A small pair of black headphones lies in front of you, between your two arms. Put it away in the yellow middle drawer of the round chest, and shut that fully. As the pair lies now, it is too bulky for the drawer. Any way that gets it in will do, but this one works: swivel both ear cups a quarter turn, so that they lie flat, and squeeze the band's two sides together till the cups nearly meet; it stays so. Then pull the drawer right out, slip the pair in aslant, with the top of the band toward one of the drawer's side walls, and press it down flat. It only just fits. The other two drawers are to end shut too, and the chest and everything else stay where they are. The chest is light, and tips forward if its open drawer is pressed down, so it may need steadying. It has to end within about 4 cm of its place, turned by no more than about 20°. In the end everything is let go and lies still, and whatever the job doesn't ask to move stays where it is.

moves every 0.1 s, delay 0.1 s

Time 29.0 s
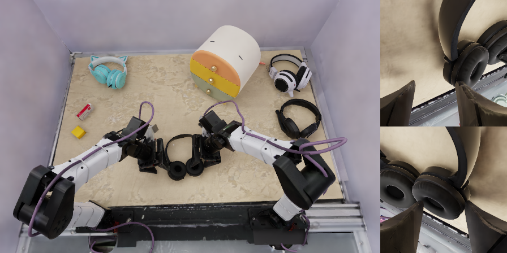C566 R503719307453588493588547503052 L469715302550587502586450512052

R477491505501498508500 L513498513504499496500
R482492504501498507500 L510498511504500497500
R486492504501499506500 L506497509503500497500
R490493504501499505500 L503497507503500498500
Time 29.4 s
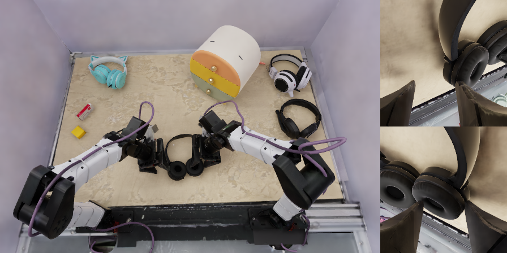C566 R503720307454588493588547503052 L469715302550587502586450512052

R495493504501499504500 L500497505
R499494503501499504500 L497497504502500499500
R503494503501499503500 L494497502
R507494503501499502500 L492497499501501500500
R511495501501499501500 L489497497
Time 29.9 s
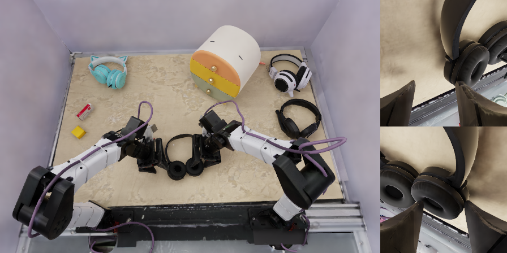C566 R503719307453588492588547502052 L468714302550587503586450513052

R516490501 L485492494
R521485500 L482487491
R524470498502496501500 L481471492499502499500
R525457496503494501500 L482457493499502497500
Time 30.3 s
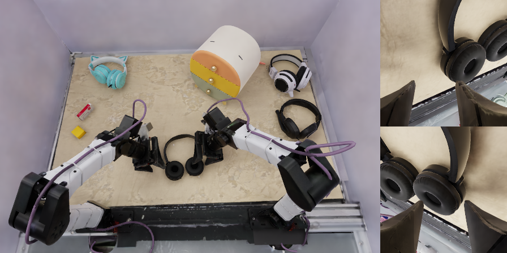C566 R506716309451587495587549503052 L463711302550587505586450513052

R519457497507489504500 L488456503501500493500
R511460501510485507500 L494462511502499491500
R505474504513482509500 L499478515501498489500
R503485505514480509500 L503486520501497487500
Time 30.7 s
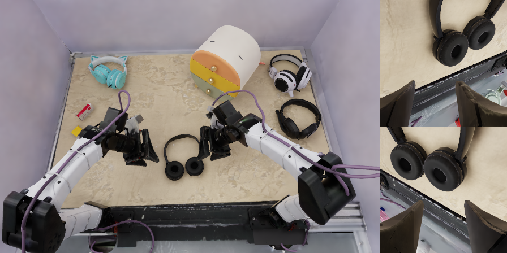C566 R509704310446584498583554515052 L460698307556582511581443514052

R500488508516479511500 L506489527502496486500
R498487511519478513500 L508489533504496484500
R496486513521478515500 L510487539506495484500
R495487513522478515500 L510486541507494483500
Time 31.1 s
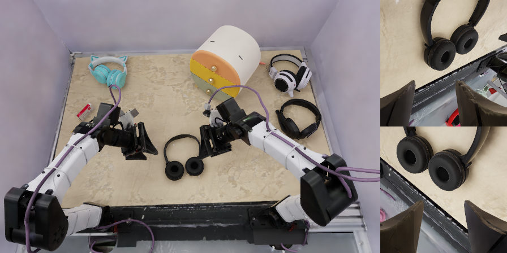C566 R509703312439580498575558533052 L460697312563576514574435518052

R492491514521478515500 L511485546507494483500
R491496515521478515500 L511484549507493483500
R487501516520479514500 L511483554507494484500
R485506518519479514500 L510483555508494484500
